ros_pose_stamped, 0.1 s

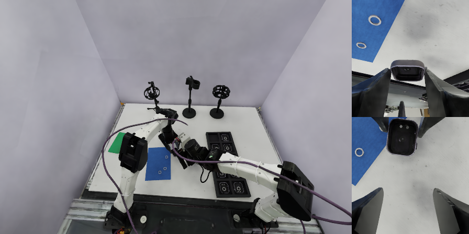R 265 10 113, 54 45 -71, 64 -77 0, 63. L 333 75 82, -13 -9 -99, 51 -86 1, 43. Camera -77 43 832, 66 2 -75, 0 -100 -3
right_pose: {position: {x: 0.2650, y: 0.0103, z: 0.1128}, orientation: {x: -0.868, y: -0.315, z: -0.361, w: 0.129}}
right_gripper: {position: 0.0630}
left_pose: {position: {x: 0.3334, y: 0.0754, z: 0.0819}, orientation: {x: 0.962, y: 0.262, z: -0.075, w: 0.026}}
left_gripper: {position: 0.0434}

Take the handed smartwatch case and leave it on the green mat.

right_pose: {position: {x: 0.2469, y: -0.0422, z: 0.1139}, orientation: {x: -0.871, y: -0.328, z: -0.343, w: 0.130}}
right_gripper: {position: 0.0640}
left_pose: {position: {x: 0.3500, y: 0.1656, z: 0.0825}, orientation: {x: 0.994, y: 0.072, z: -0.085, w: 0.002}}
left_gripper: {position: 0.0000}
